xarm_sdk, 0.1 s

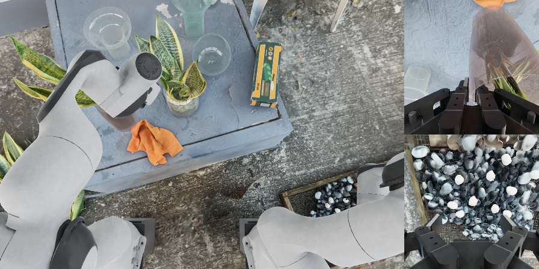R 114 -670 181, -3 10 -99, -96 -28 0, 85. L 511 255 544, 21 50 -84, -88 48 7, 8. Camera 113 -47 1406, 26 2 -96, 0 -100 -2
right.set_servo_cartesian([113.9, -670.1, 180.8, 179.8, 6.0, -73.9])
right.set_gripper_position(849)
left.set_servo_cartesian([510.9, 254.7, 544.4, 175.4, 32.8, -120.9])
left.set_gripper_position(79)

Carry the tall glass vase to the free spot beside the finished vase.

right.set_servo_cartesian([113.8, -670.1, 180.8, 179.8, 5.9, -73.9])
left.set_servo_cartesian([497.8, 230.1, 568.5, 175.8, 36.0, -126.6])
left.set_gripper_position(1)
